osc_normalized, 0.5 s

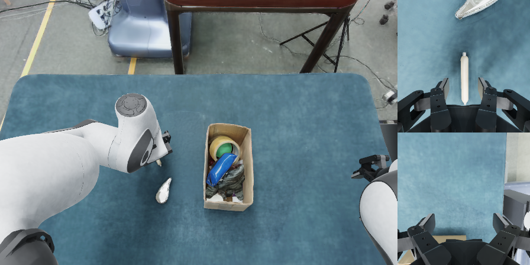R 339 -393 291, 0 -1 -100, -100 3 0, 85. L 523 122 38, 0 0 -100, -50 87 0, 45. Camera 247 -31 863, 39 0 -92, 1 -100 0

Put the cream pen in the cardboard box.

[0.000, 0.000, 0.000, 0.000, 0.000, 0.000, -1.00, 0.000, 0.004, -0.069, 0.000, 0.000, 0.000, -0.06]
